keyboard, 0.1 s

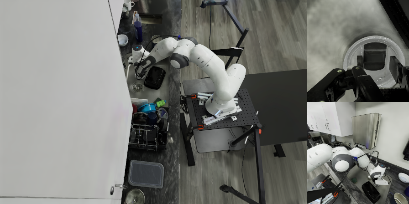R -115 1464 1007, 1 100 0, 55 -1 -84, 42. Camera 1489, 0 89 45, 100 0 0

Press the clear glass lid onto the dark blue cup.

> d2 r2 s1 x40
